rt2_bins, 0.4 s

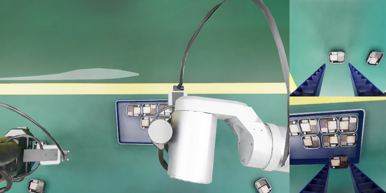R 263 -67 54, 0 0 -100, 0 -100 0, 44. L 228 312 46, 0 -1 -100, -100 0 0, 54. Camera 300 5 709, 11 1 -99, 0 -100 -1

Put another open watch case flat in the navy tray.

0 132 121 123 128 128 128 177 129 127 113 128 128 128 120
